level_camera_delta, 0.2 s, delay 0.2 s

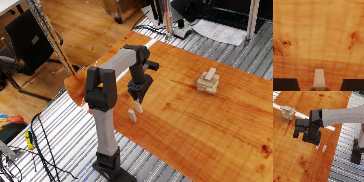R -176 914 745, 0 100 -5, 84 -3 -54, 21. Camera 1002, -15 74 65, 98 19 0

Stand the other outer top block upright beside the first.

R498514507500502504493
